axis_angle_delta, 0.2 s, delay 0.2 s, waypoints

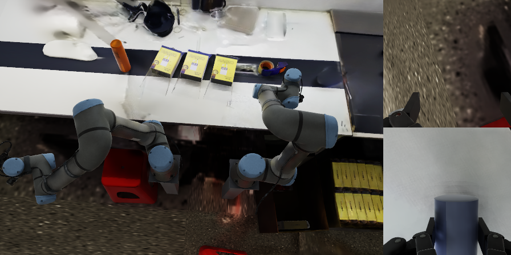R 411 -421 45, -7 -9 -99, -75 66 -1, 47. L -99 943 111, 9 46 -88, 95 -31 -7, 88. Camera -328 45 1475, 37 3 -93, 8 -100 0

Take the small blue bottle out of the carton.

right position: 2.9 4.2 -0.5; rotation: -0.01 0.09 1.00 11.5; gripper: 0.7
left position: 0.0 0.0 0.0; rotation: -0.08 0.24 0.97 0.2
